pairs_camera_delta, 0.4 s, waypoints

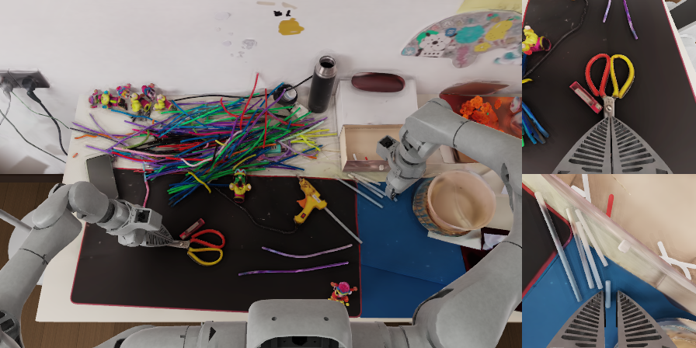R 389 57 1318, 9 43 90, 80 -56 19, 17. L -256 183 1246, 44 39 81, -10 92 -39, 0. Camera 1256, -1 -39 -92

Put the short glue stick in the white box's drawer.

R: position x=+2 y=+3 z=+0 rotation rx=-0.3 ry=-0.1 rz=+0.1 grip=+1 | L: position x=+0 y=+0 z=+0 rotation rx=-0.1 ry=+0.0 rz=+0.0
